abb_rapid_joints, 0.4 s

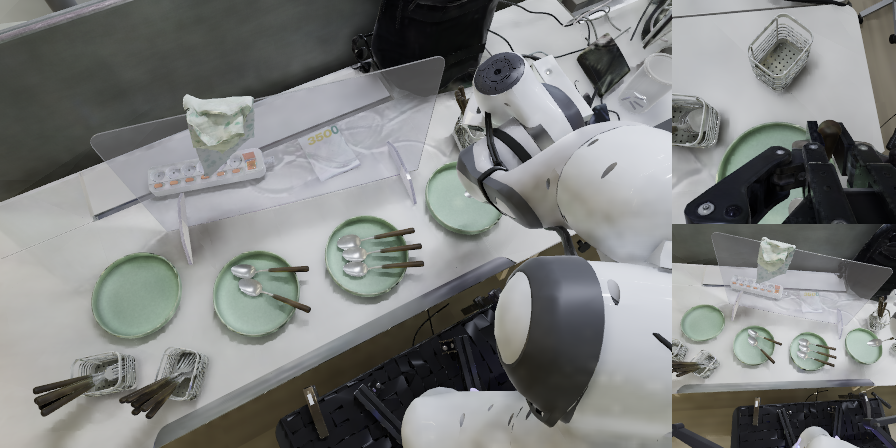R joints -28 0 -11 -136 -47 143 -85, 386 -402 280, -8 -53 -84, -99 14 1, 15. Camera 138 173 1039, 34 -17 -92, -45 -89 0
MoveAbsJ [-27.5,-0.3,-11.3,-135.6,-47.4,142.7,-85.0], vmax, fine, tool0;
g_MoveTo 15.1;

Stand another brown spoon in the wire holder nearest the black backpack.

MoveAbsJ [-29.8,6.5,-14.4,-128.3,-59.2,148.0,-82.3], vmax, fine, tool0;
g_MoveTo 0.5;
